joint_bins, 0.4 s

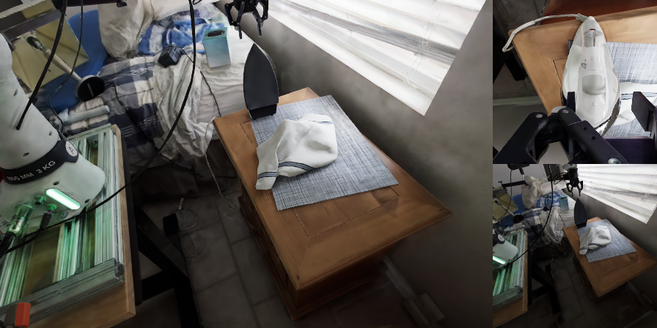R joints 49 50 -25 -71 2 100 131, 598 298 214, -12 -39 -91, 98 -20 -4, 60. Camera 297 -491 531, 17 64 -75, 92 -38 -12

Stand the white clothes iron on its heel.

done
